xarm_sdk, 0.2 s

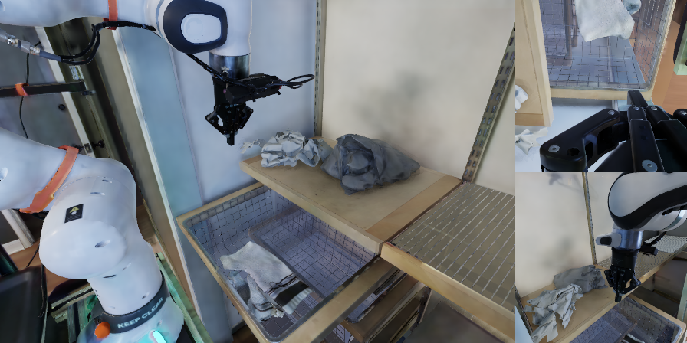R 326 110 195, 1 23 -97, -100 1 -1, 0. Camera 10 -436 415, 52 72 -45, 79 -61 -8
arm.set_servo_cartesian([325.6, 110.4, 195.1, -179.3, 13.3, -90.6])
arm.set_gripper_position(4)

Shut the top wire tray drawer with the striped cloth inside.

arm.set_servo_cartesian([304.9, 116.6, 183.2, -179.6, 12.2, -92.7])
arm.set_gripper_position(0)
